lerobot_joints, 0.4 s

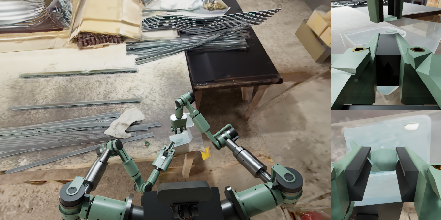R joints 162 -103 -98 -49 15 117 30, 499 -52 97, -1 -2 -100, 10 -99 2, 24. L joints 24 92 49 -99 27 104 -139, 415 -3 79, 85 -51 -12, -51 -86 1, 0. Camera -117 48 1321, 55 -1 -84, -6 -100 -2
{"right_j1.pos": 162.5, "right_j2.pos": -102.5, "right_j3.pos": -98.3, "right_j4.pos": -49.1, "right_j5.pos": 14.6, "right_j6.pos": 116.8, "right_j7.pos": 30.0, "right_grip.pos": 32, "left_j1.pos": 24.2, "left_j2.pos": 92.4, "left_j3.pos": 48.8, "left_j4.pos": -99.2, "left_j5.pos": 26.9, "left_j6.pos": 104.3, "left_j7.pos": -138.5, "left_grip.pos": 0}

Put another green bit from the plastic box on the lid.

{"right_j1.pos": 162.5, "right_j2.pos": -101.8, "right_j3.pos": -99.0, "right_j4.pos": -49.2, "right_j5.pos": 15.5, "right_j6.pos": 115.6, "right_j7.pos": 28.8, "right_grip.pos": 24, "left_j1.pos": 24.2, "left_j2.pos": 92.4, "left_j3.pos": 48.8, "left_j4.pos": -99.2, "left_j5.pos": 26.9, "left_j6.pos": 104.3, "left_j7.pos": -138.5, "left_grip.pos": 0}
